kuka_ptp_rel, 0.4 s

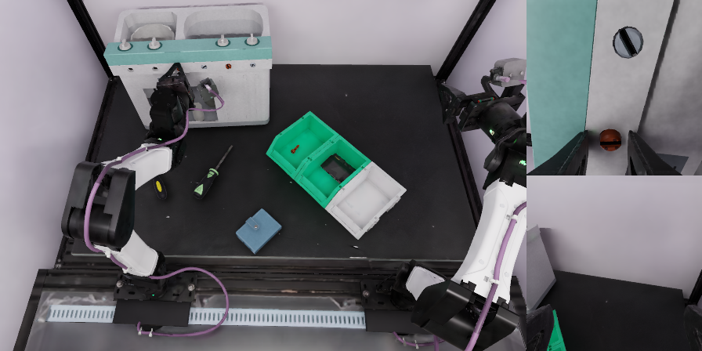R joints -28 61 68 -22 -42 -9, 335 -353 404, 95 26 -19, 26 -96 -1, 86. L joints -9 91 47 44 -15 83, 479 267 275, 100 9 0, 1 -13 -99, 26. Camera -176 22 955, 47 3 -88, 4 -100 -1

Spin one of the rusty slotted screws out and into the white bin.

R: GRIP(86.3)
L: PTP_REL {A1 0.01, A2 0.16, A3 -0.05, A4 0.30, A5 0.05, A6 0.00}
L: GRIP(0.0)
